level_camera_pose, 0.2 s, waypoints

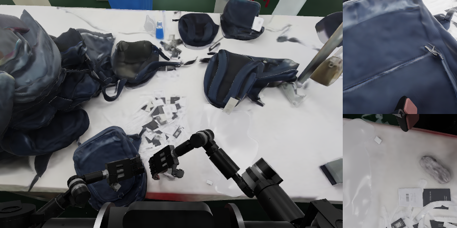R 20 1224 313, 8 66 -75, -40 71 58, 112, tips -37 85 165, 53 206 224, 49 233 199, 48 252 167. L -303 1301 313, 28 87 -40, -28 -33 -90, 113, tips -32 -92 164, 47 -203 200, 41 -239 183, 35 -257 152. Camera 1390, 0 87 49, 100 0 0
R505806328508566425460571558112t500500500i500500500m500500500r500500500 L424825328528587460472467410113t500500500i500500500m500500500r500500500

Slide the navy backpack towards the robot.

R505806329508566425460571558112i501500500 L429825318528587460472468410112r501500500
